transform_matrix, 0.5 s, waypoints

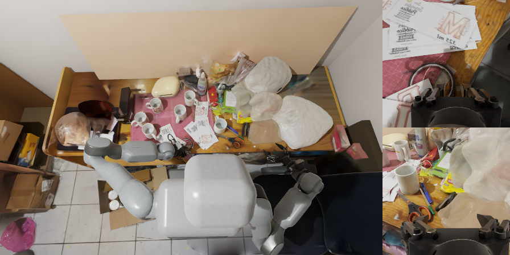R 300 -448 176, 74 32 -59, 41 -91 2, 89. L 336 51 16, 26 -43 -86, -85 -52 0, 32. Camera 14 16 1320, 35 1 -94, -2 -100 -2
right matrix: 0.529 0.411 0.743 0.300 0.252 -0.912 0.325 -0.448 0.811 0.015 -0.585 0.176; gripper: 0.089
left matrix: 0.452 -0.853 0.261 0.336 -0.737 -0.522 -0.430 0.051 0.503 0.002 -0.864 0.016; gripper: 0.032

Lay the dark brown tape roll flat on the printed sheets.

left matrix: 0.454 -0.853 0.258 0.337 -0.737 -0.522 -0.430 0.047 0.501 0.005 -0.865 0.006; gripper: 0.031
